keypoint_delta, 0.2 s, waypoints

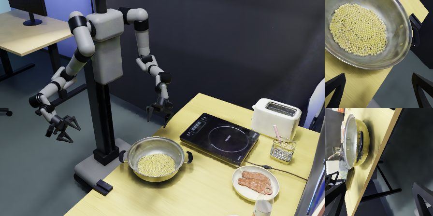R -437 970 1179, 80 48 -35, -53 85 -5, 89. L -29 955 1260, -26 62 -74, -88 -46 -8, 89. Base. Camera 1107, 0 56 83, 100 0 0

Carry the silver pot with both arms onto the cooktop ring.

R500500500500500500500500500 L500500500504502501496498500 B509505498
